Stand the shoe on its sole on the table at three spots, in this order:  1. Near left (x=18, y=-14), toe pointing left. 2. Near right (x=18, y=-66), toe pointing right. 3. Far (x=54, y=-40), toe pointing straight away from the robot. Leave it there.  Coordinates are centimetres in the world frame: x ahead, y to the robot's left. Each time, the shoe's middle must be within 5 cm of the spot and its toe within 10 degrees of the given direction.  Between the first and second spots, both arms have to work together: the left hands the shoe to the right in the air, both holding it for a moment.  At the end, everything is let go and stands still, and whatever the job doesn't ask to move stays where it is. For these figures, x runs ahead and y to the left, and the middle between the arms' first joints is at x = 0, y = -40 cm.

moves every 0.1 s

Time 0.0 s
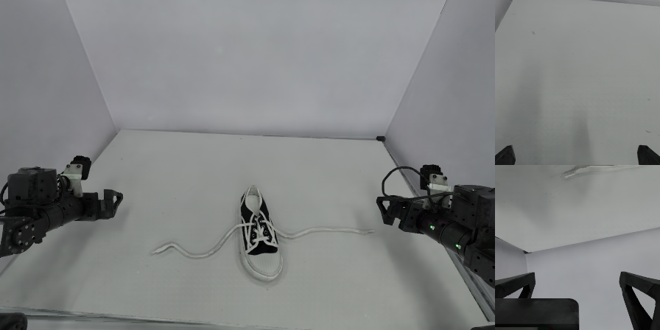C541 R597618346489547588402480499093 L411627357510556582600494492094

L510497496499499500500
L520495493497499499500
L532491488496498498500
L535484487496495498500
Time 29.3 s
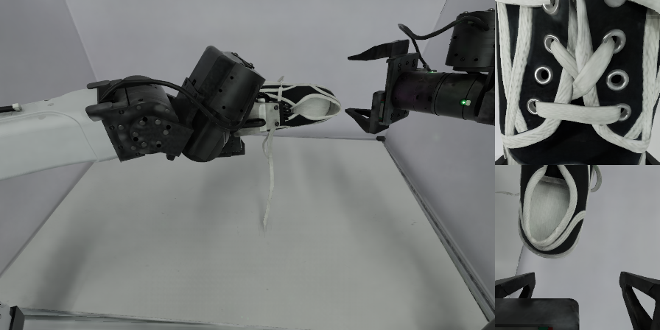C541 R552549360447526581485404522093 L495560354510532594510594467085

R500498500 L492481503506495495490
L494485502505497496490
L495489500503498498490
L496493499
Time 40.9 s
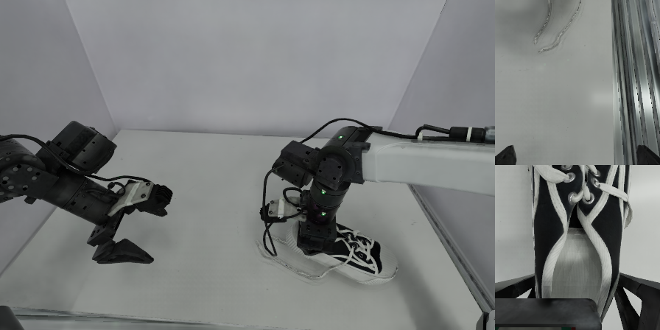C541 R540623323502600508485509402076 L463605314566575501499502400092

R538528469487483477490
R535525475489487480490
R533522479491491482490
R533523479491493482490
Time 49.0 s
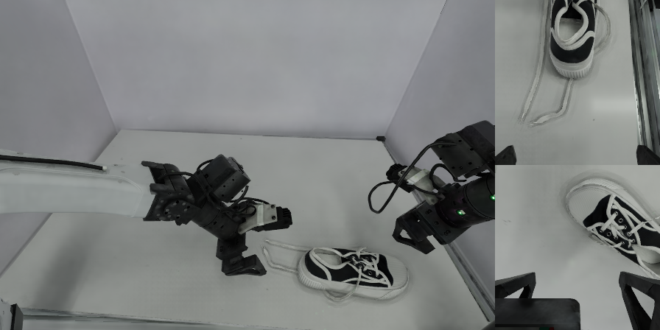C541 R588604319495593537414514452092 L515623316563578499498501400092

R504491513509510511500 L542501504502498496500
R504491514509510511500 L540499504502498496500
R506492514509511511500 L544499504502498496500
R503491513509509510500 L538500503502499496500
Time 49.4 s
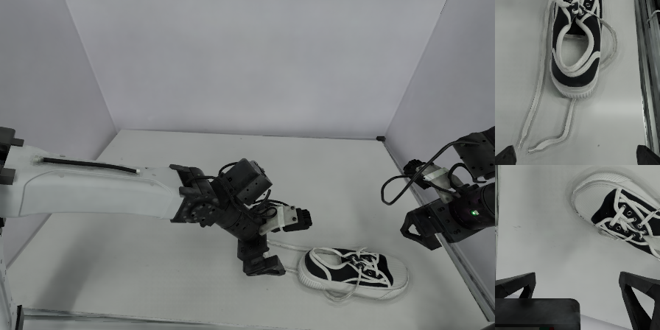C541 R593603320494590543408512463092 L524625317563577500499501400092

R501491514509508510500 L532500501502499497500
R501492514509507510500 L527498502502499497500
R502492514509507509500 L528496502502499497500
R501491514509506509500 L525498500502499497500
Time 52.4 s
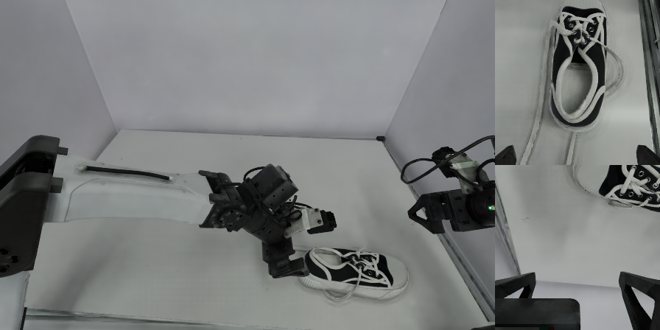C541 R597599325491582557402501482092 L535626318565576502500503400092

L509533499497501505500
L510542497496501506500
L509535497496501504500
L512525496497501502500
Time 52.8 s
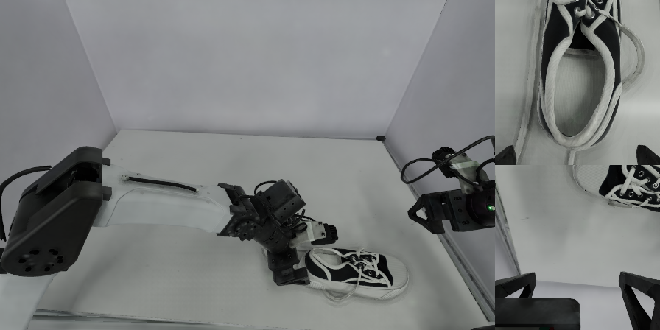C541 R597599325491582556402501482092 L537639318560580499499500400092

L516514496
L516504497
L517504496
L514505495
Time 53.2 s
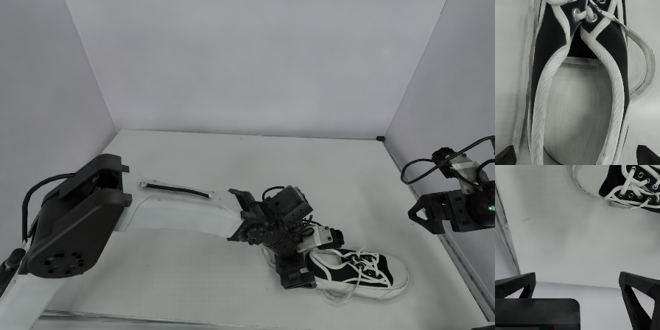C541 R597599324491582556402501482092 L542642318561579499499500400092

L515505496499500499500
L510505496
L507505496
L507504497500500500500
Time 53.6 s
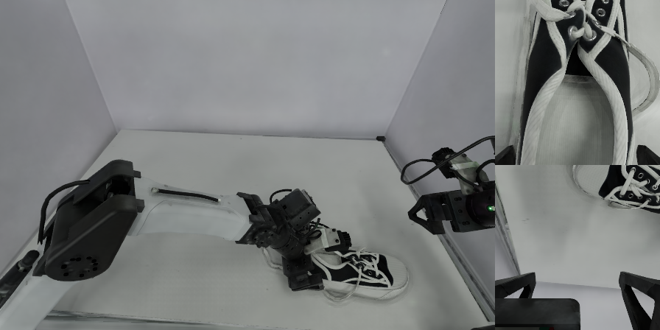C541 R597599324491582556402501482092 L546643317562578498498499400092

L508503498
L507505497
L508505497
L504505498
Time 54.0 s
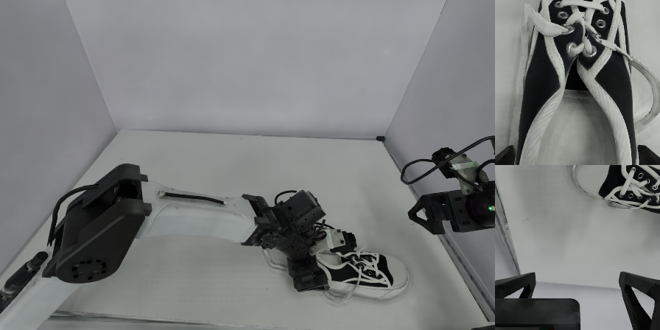C541 R597599324491582556402501482092 L549644317563578499498500400092

L501504498
L498503498
L497503498
L497503498
L497503498
L497503498
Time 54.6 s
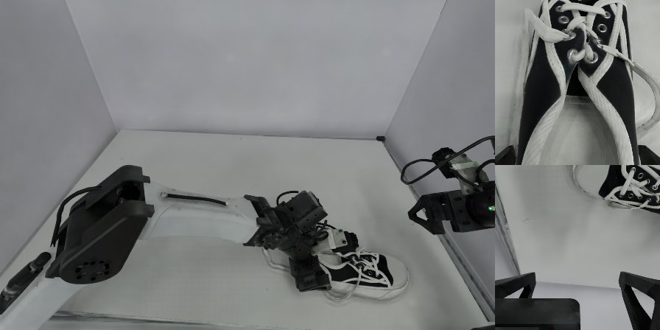C541 R597599324491582556402501482092 L550644317563578499498500400092

L497503498499500501460
L497503498499500501460
L498502499499500500460
L498502499500500500460
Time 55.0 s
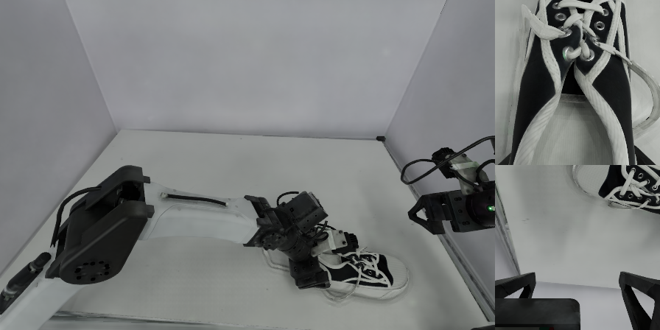C541 R597599324491582556402501482092 L550644317563578499498500400077

L498502499500500500460
L498502500500500500460
L498502499
L498502499
L498502499
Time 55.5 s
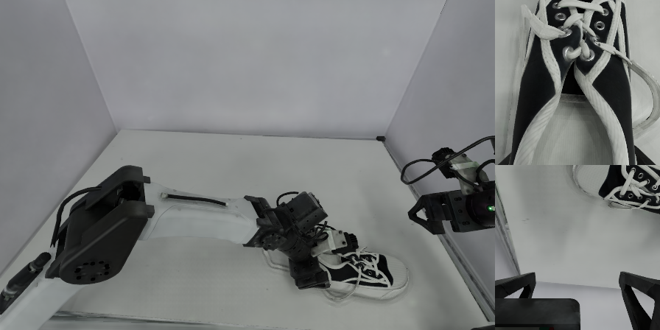C541 R597599324491582556402501482092 L550644317563578499498500400077

L498501499
L498501499
L498501500
L498501500
L498501499
L498492500500500499490
L498482499501500498490
L495462503502498494490
L493443506503496491490
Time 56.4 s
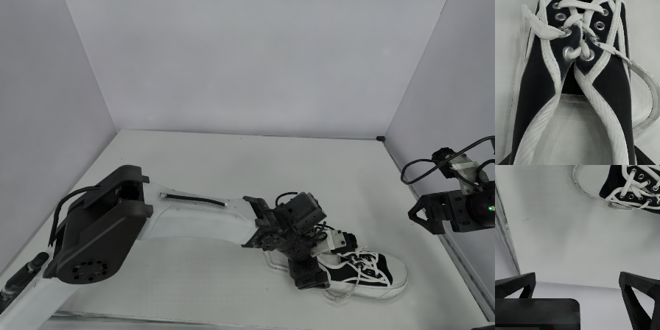C541 R597599324491582556402501482092 L548644317563578499499499400077

L487437518503489491490
L488432529504483488490
L497435529505485487490
L504438528506488485490
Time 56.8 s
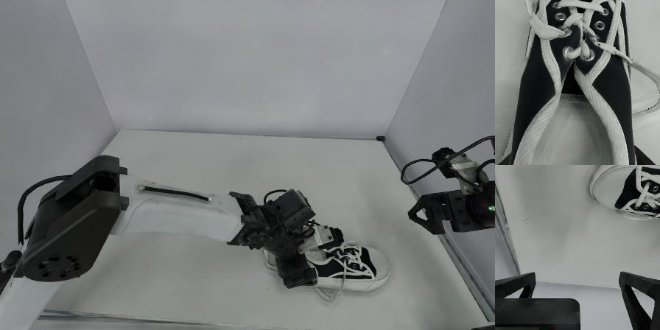C541 R597599324491582556402501482092 L541641318559581505510498401077

L505438536506485484490
L500439541506481484490
L504438537506484483490
L509437534507487483490
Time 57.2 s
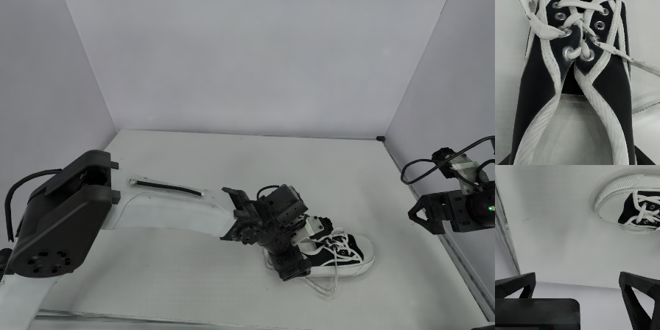C541 R597599324491582556402501482092 L536641323556582512523498403077

L507439539508484482490
L502440544508481482490
L497441551508476483490
L500440547508479483490
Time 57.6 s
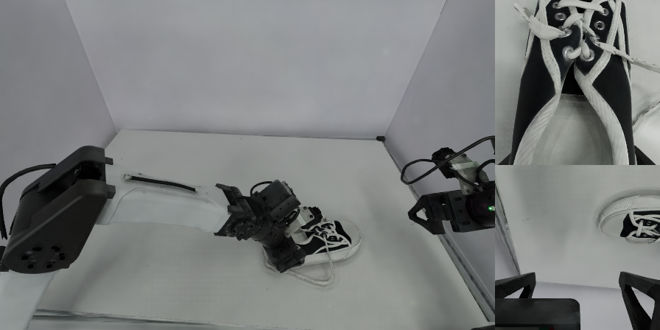C541 R597599324491582556402501482092 L532641330554582520537498407077

L506441540509485483490
L504442540509483484490
L501441543509480484490
L495442552508475484490
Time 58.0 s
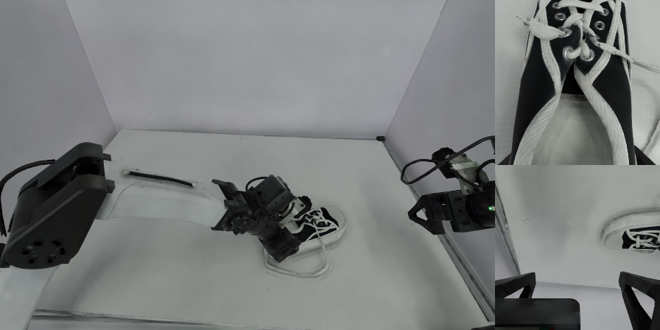C541 R597599324491582556402501482092 L529641336551582528550498414077

L497442548509478484490
L493443553509476485490
L491443553510475486490
L490444554509473486490
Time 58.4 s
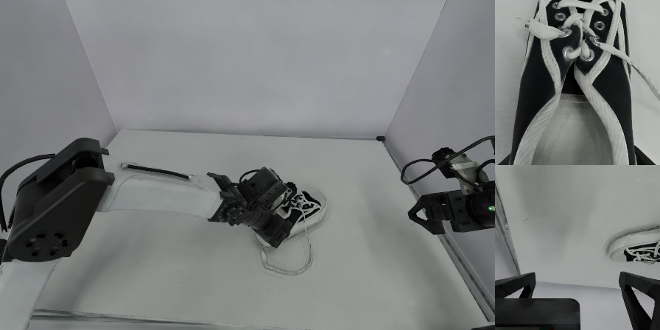C541 R597599324491582556402501482092 L523641345544581538567498426077

L495444546510478487490
L493444550510476487490
L492444554510475488490
L497444548510479488490
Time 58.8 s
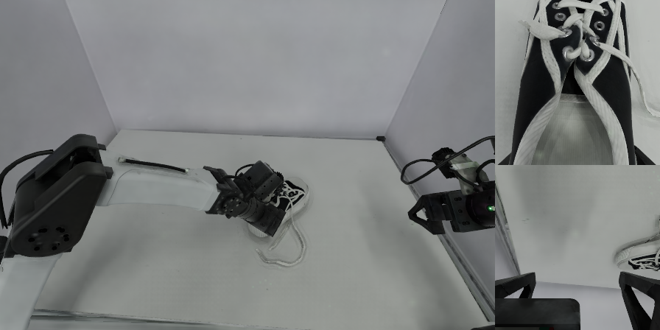C541 R597599324491582556402501482092 L518639353536581546580498440077

L494448553511477488490
L490455555510474490490
L485461557509471491490
L482466561508469493490
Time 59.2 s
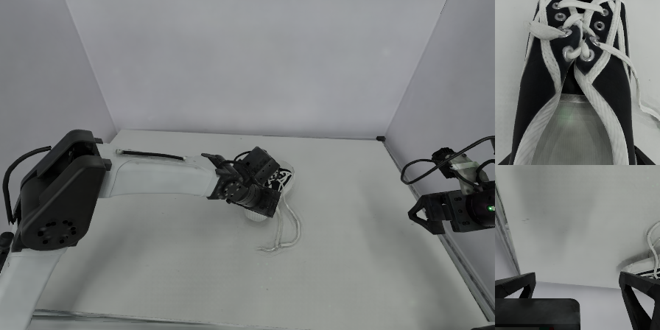C541 R597599324491582556402501482092 L514635362529580553590496457077

L477470563508468494490
L475474560508468496490
L476476556508470496490
L481474544508476497490
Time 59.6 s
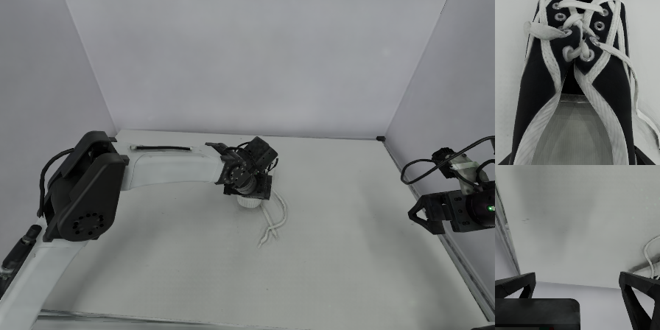C541 R597599324491582556402501482092 L508637375514581557598496482077

L486478536508481498490
L490481530508485499490
L493482529509488499490
L493481528509490499490
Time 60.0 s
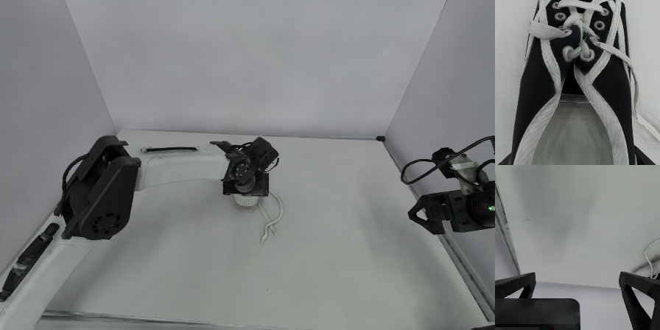C541 R597599324491582556402501482092 L506641378507582557600497492077

L493481526509491499490
L492482524509492500490
L492485523508493500490
L491487522508494501490
